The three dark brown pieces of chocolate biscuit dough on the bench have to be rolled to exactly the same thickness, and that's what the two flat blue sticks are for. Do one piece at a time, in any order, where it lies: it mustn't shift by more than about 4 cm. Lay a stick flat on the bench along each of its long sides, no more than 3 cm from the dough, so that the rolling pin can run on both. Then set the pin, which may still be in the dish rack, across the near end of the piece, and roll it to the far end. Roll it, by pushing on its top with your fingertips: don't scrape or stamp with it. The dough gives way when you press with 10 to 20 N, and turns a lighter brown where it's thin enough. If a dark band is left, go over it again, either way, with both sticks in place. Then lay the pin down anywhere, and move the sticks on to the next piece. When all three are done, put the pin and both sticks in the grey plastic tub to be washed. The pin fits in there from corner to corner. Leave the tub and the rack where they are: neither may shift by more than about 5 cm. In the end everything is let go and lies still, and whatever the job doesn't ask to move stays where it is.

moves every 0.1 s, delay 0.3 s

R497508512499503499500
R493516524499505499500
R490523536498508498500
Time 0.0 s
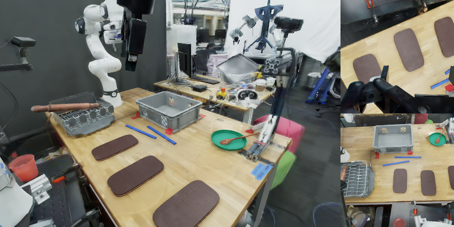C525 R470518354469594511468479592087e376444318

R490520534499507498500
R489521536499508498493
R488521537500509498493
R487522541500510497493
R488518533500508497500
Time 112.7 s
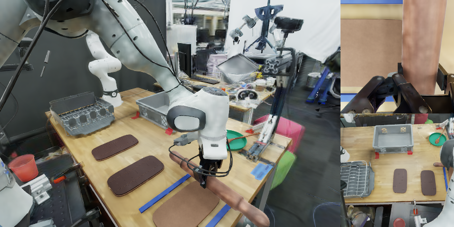C525 R528625363500600500576500565050e438484362

R518509543500497501490
R515508533
R514514531500498501490
R513520529500498502490
R509522521
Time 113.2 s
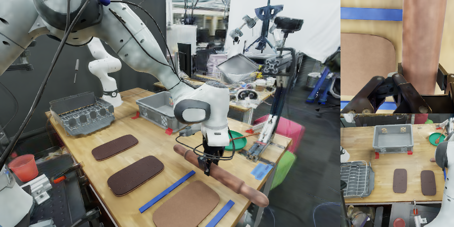C525 R534625378501600499574500567050e439490366

R506522514
R503518507
R501513504
R501508503
R501504503
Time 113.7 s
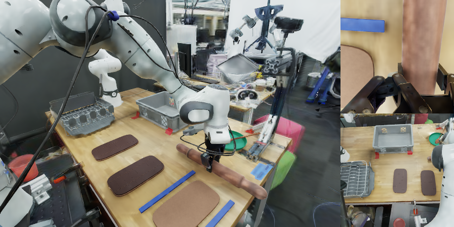C525 R537631385501600498573501569050e440497369

R500503503
R500503503
R499503502
R499504502
R499504502502500502518
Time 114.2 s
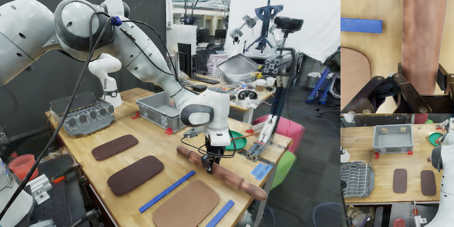C525 R537633385501600498572501569050e441500369

R499503502502500502518
R500502502502500501518
R499502502501500501512
R496504501
R495505500
R496505500
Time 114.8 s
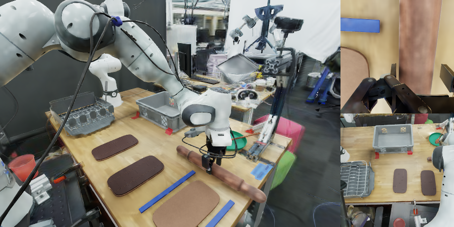C525 R538632385500600499573500568067e442500368

R498504499
R499503498
hold
hold
R501485499
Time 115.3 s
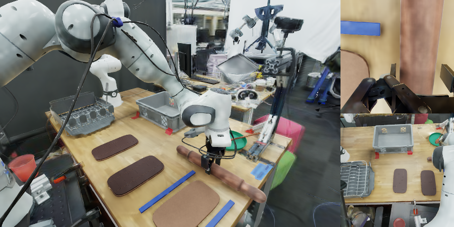C525 R537634386499600499573501569067e442500368

R501471499
R496452497500496499500
R489435494500492500500
R473442488500484501495
R460455482499478501495
R451473477499474502492
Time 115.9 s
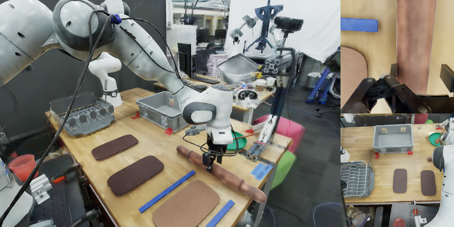C525 R539626386501600500571499570067e441496367

R448485476498472501500
R449492477499472500494
R450493480499471499500
R451492481500471499493
R453490481500471499500
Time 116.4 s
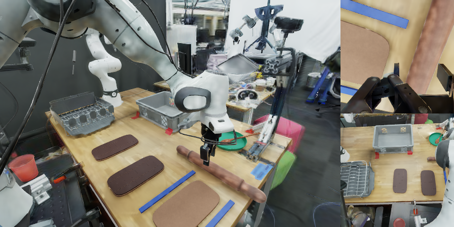C525 R529617380499600500547501588059e435482364

R454489481501471500493
R454488480501471500500
R455489480501471500494
R455489480501471499500
R455490481501471499494
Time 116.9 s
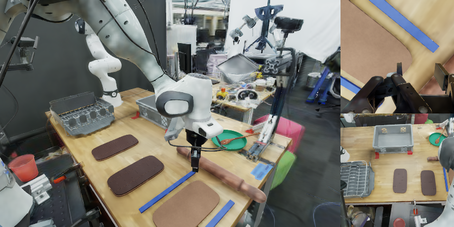C525 R515617373499600499513501599049e430473359

R455491481501471499500
R455491481501471499493
R456491481501471499500
R456492481501471499493
R458492482502472499500
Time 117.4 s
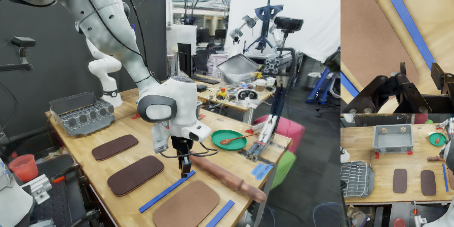C525 R503618367499600499481501598042e427467354

R467491487502479498500
R471492488501482498500
R474493490501484498500
R476494491501484498500
R479494493501487499500
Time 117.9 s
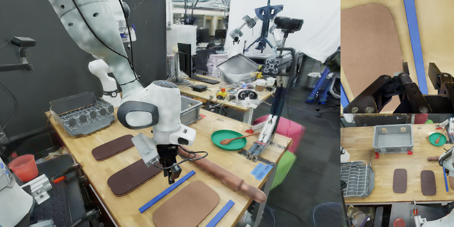C525 R490619360499600499450500586035e424462348

R484496494501491499500
R488497496501494498500
R491499497501495498500
R492501498500496498500
R492503498500496498500
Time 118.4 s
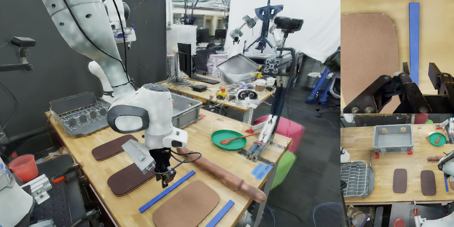C525 R485620358499600500439499579035e423461346

R493504498500497499500
R494504498500497499500
R496503497
R497501497
R497501498
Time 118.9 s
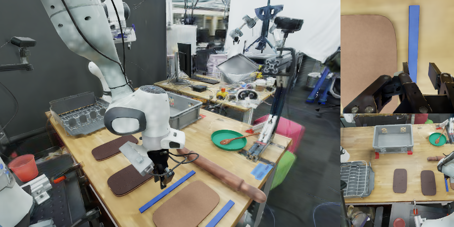C525 R483621358499600500437499578035e424461346

R497500499
R497500499
R497500498
R497500498
R498499499
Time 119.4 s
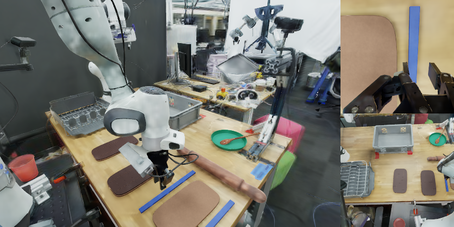C525 R483621357499600500436500577035e424461346

hold
hold
R501498500
R501498500
R501498500
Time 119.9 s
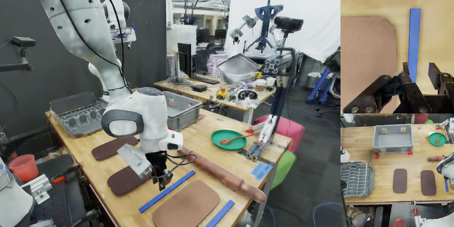C525 R483622357500600500435500576035e425462346

R500498500
R500498500
R500498500
R500498500
R499511501
R497524501
R497536501
R497548500
R499544499
R502537500
R505526502
R506518503
R506513504
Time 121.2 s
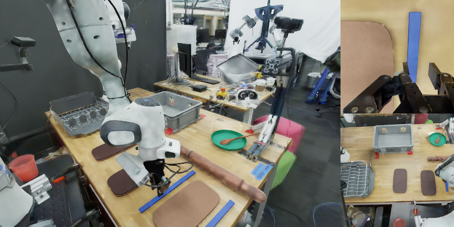C525 R480630357500600500435501576035e430466346

R505511503
R504510502
R504511502
R503511502
R503511502
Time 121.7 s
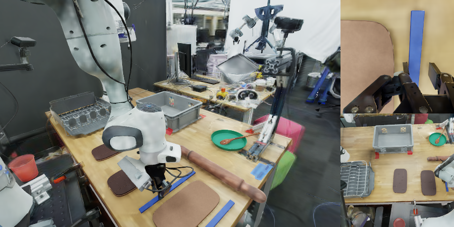C525 R481633357500600500435501576035e433470347

R503510502
R503508501
R502505501500500500464
R501501500500500500464
R500499500500500500467
R497499501500500500482
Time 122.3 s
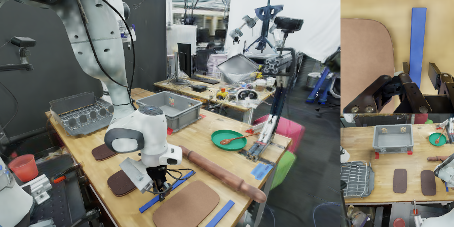C525 R482636357500600500435500576033e434471348

R497499501500500500482
R497499501500500500482
R497499500
R497499500
R497499500
R497499500
R497499500
R497499500
R497496500
R497493500
R495483500
R493473500
R479472502
R469473503
R463478503500500501490
R465482503
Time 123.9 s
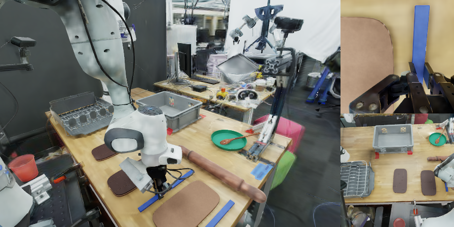C525 R481635358501600500435500576018e433470348

R477485502
R483488502
R487489502
R488491503
R489491503
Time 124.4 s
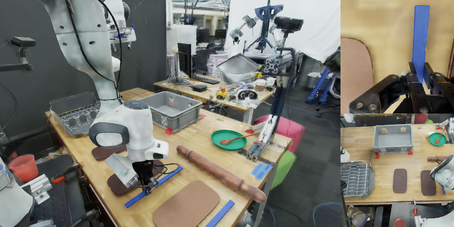C525 R469632359499600500433499574018e429466348

R490491503
R492490503
R493490503500502498490
R493490503
R494490503
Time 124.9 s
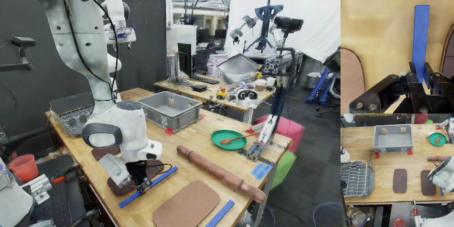C525 R464632359499600500433499574018e428466348

R497489503
R500489502
R502489502
R502489502
R502489502
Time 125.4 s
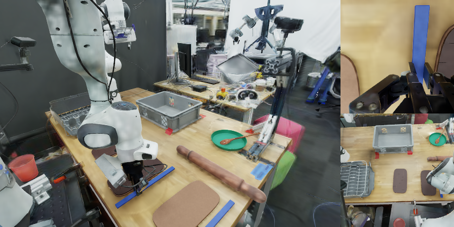C525 R462633360499600499432500574018e428465349

R502490502
R501492501
R500495500
R499499498
R499501498
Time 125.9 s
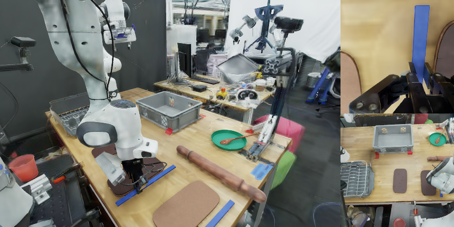C525 R462631360501600500434500575018e426464349

R500503498
R501503498
R501502499
R501502500
R501502501
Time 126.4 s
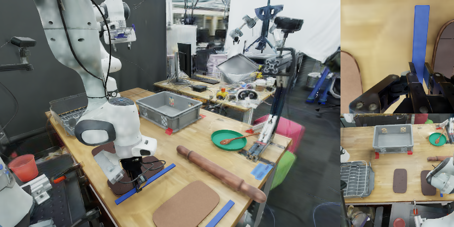C525 R462629360501600500434501576018e425463348

R502502501
R502502501
R502502501
R502502501
R501507500
R500512500
R500515500
R501518500
R502518500
R503517501
R503514501
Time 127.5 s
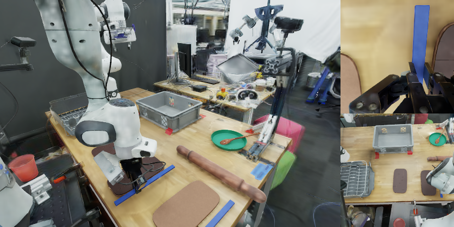C525 R461631360500600499434500575018e426464349

R503511501
R503508502
R502506502
R502505502502500499514
R502505502502500499509
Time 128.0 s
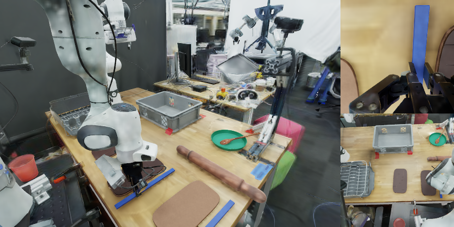C525 R461634359499600499434501575018e429467350

R501504501501500499509
R501504500
R500503501
R500501502
hold
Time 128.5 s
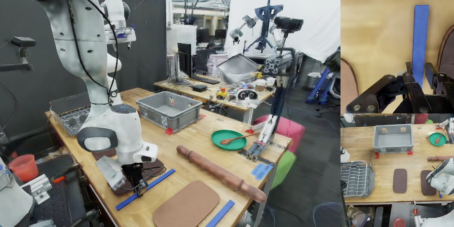C525 R462635360500600500434500575027e430468349

hold
hold
hold
hold
R499495499
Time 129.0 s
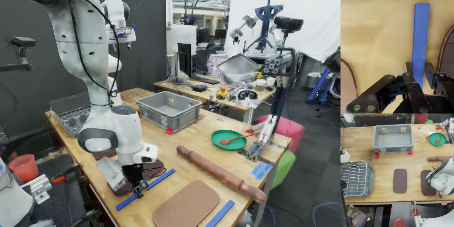C525 R462636360500600500434500575027e431468349

R499492499
R499479499
R500466499
R511454488
R519445478
R525452469
R528462464
R528474464
R520485473
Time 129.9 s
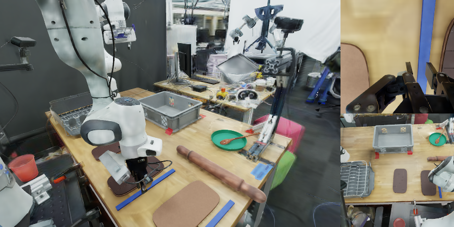C525 R469626357501600500434501575027e425462347

R523490474
R526492474
R532491470
R526493475
R528495473
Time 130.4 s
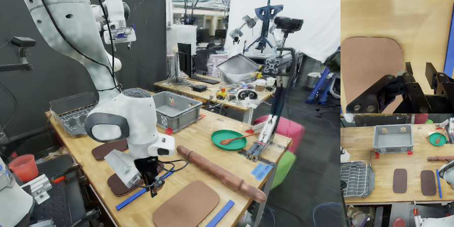C525 R478620348502600500434501575027e421458341

R529498473
R534499469
R527501475
R529502473
R531502472
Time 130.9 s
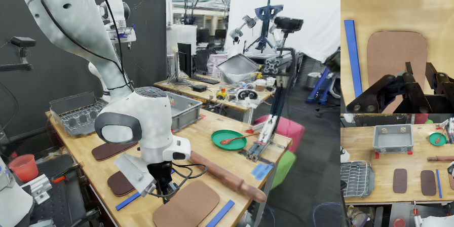C525 R490616338502600500434501575027e424459336

R535502469
R528502474
R526504475500500502505
R523505478500500502505
R522505480
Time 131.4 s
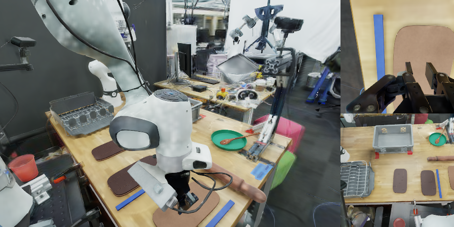C525 R500616330502600500434501575027e428461333

R520505481
R517504484
R513504487
R508506491
R505508493
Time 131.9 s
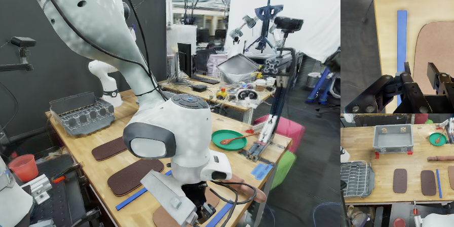C525 R508617323502600500435501576032e432465331

R503510495
R502511495
R503512495
R503510496
R504507496
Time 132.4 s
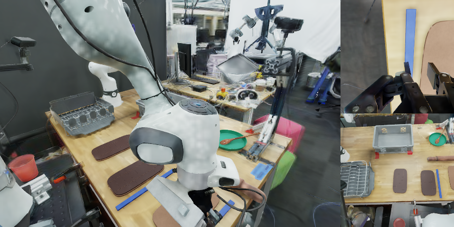C525 R511619321502600500435501576032e434467330

R504504497
R504502498
R503501498
R502501499
R502501499
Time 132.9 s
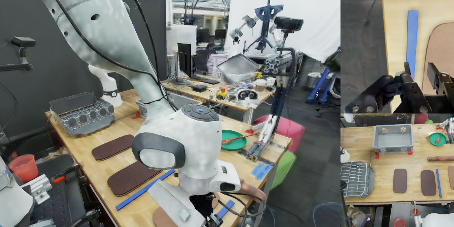C525 R511621320501600499434501575032e436469330

hold
hold
hold
hold
hold
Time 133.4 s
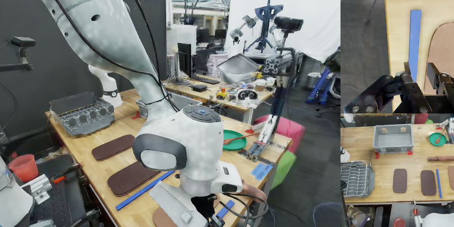C525 R512622319501600500434501575032e437469330

hold
hold
hold
R500512499
R502525498
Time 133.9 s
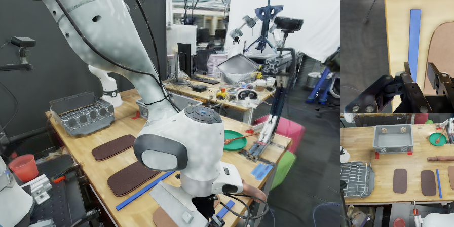C525 R512622320500600500434500575032e437470329

R502537498
R504545498
R505539498
R506529499
R506516499
R506507500
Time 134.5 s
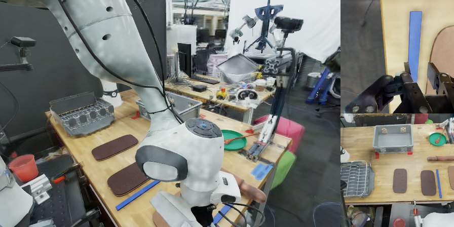C525 R510632319499600500434499575032e441475329

R505501500
R504500500
R503500500
R503501500
R503501500
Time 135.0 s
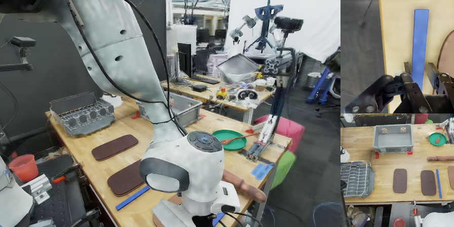C525 R511636319498600500434499575032e445479329

R503501499
R502501499
hold
R499501500500500500468
R498500500500500500468
R498500501500500501470
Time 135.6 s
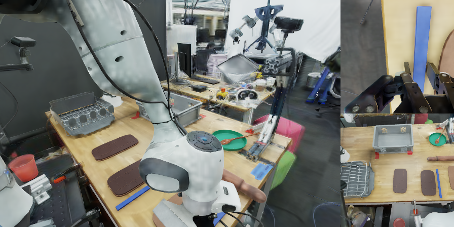C525 R512636319500600500434500575032e445480329

R497500501500500501481
R497500501500500501482
R497500501500500501482
R497500501
R497500501
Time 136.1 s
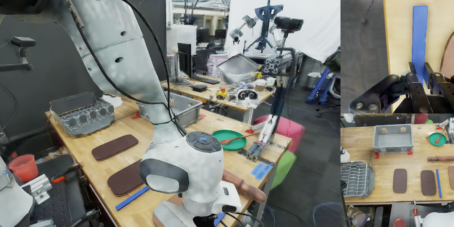C525 R513636319501600500434500575018e445480329

R497500501
R497500501
R497500501
R497500501
R497497501
R497494501
R497483501
R498473500
R490466508
R483461516
R478462518
R471468523
R468473524498502498490
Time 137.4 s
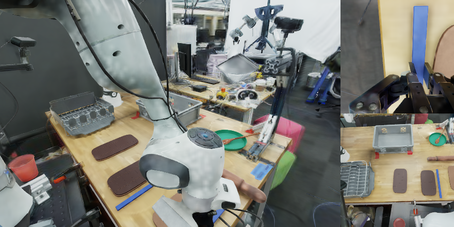C525 R511634321498600501434498575018e443477329

R466478526498502497490
R476481518498502496490
R476483519498502496490
R476483520499502496490
R474483524499503496490
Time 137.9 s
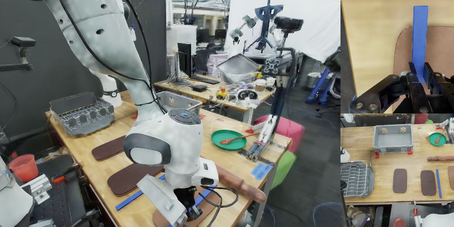C525 R498627333496600501433497574018e435469334

R480484520499503495490
R479484523499503495490
R477484525500502495490
R474485529500502495490
R480485523500502495490
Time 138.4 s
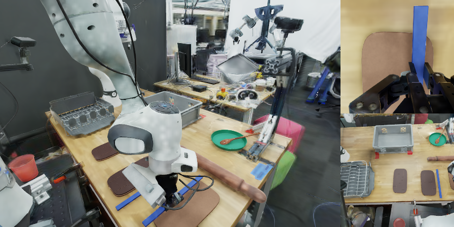C525 R487626342496600500433497574018e430465339

R479485525500503495490
R478486527500503495490
R475487531501503495490
R480487526501502496490
R479488527501502496490
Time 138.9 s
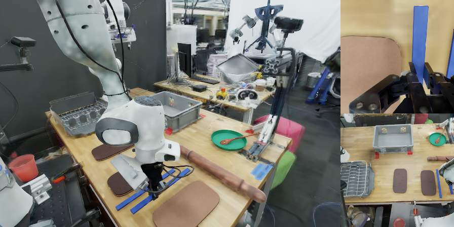C525 R476626351496600499433498574018e426462344

R479488528501502495490
R476489532501503495490
R481489527501502495490
R479490528501502495490
R479491529502502495490
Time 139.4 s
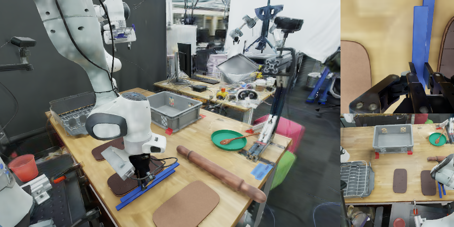C525 R465626361496600499433498574018e422461349

R476491532502503495490
R482491527502503495490
R481492528501502495490
R479493530502502495490
R476495534502502496490
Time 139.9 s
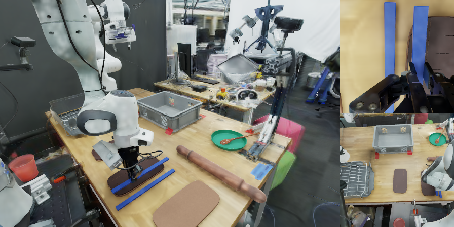C525 R453627371496600499433498574018e418460354

R481495529502502496490
R481497529502502496490
R482499529502503495490
R481500529502503495490
R482502528501502496490
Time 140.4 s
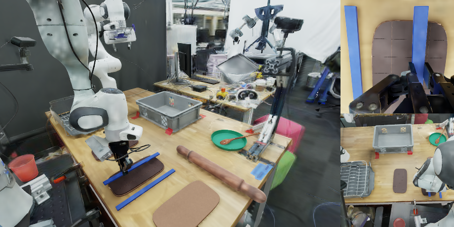C525 R443628381496600498432498574018e413460360

R490502521501502496490
R494502518501502496490
R499502516502502496490
R500502516502503496490
R501502516502503496490
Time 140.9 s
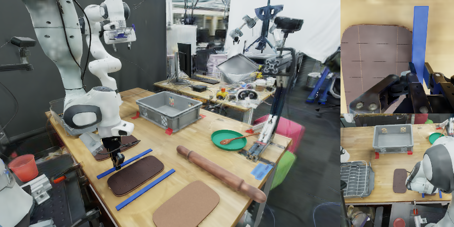C525 R434629389497600498432499574018e409461365

R501502517502503496490
R501501518502502496490
R502501518502502496490
R502501518502502496490
R504501517503502496490
